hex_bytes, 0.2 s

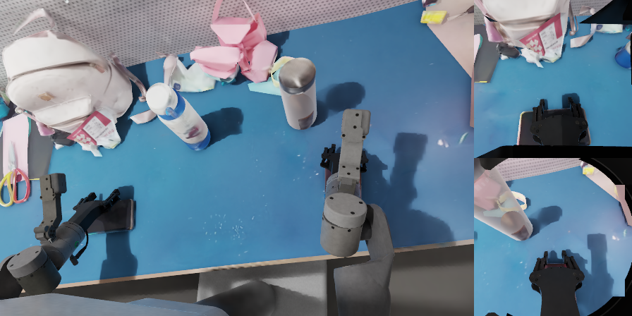R 75 667 223, 14 71 69, 98 -1 -19, 38. L -517 671 153, -6 71 71, 100 0 8, 62. Camera 700, -23 92 31, 97 24 0

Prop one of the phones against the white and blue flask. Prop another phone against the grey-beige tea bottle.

7E87FE8148008008007CC7EF80181B800800800251
